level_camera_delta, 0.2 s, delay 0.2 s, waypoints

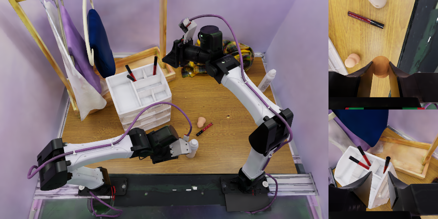R 14 605 583, -82 24 52, 57 26 78, 33. L -6 853 269, 42 89 15, 15 10 -98, 31. Camera 958, 0 87 50, 100 0 0

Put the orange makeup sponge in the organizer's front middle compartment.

R543534444498493489501 L498444531515471485495
